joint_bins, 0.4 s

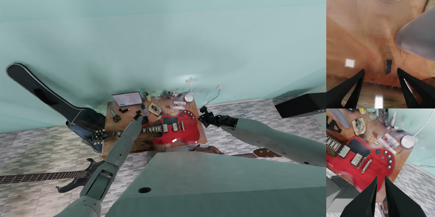R joints -1 -75 48 125 -62 -32 -16, 358 -239 239, 41 32 -85, 61 -80 -1, 18. L joints -9 25 -22 -91 78 43 -54, 401 247 21, 17 5 -98, 30 -95 1, 77. Torso joints -223. Base. Head 0 66. Camera 161 64 919, 39 -3 -92, -4 -100 1

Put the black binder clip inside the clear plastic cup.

128 128 128 128 128 128 128 51 133 134 119 134 132 120 130 218 128 128 128 128 128 128
